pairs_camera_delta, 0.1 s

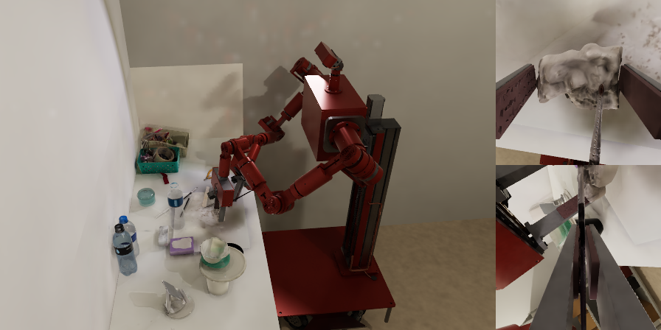R -54 132 1807, -33 78 -52, 49 62 61, 4. L -116 193 1804, -13 84 52, -31 -54 79, 68. Camera 1260, 0 -83 -56

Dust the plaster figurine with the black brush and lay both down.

R: position x=+1 y=+0 z=+2 rotation rx=+0.7 ry=+0.1 rz=-0.4 grip=-4 | L: position x=+0 y=+0 z=+0 grip=-41
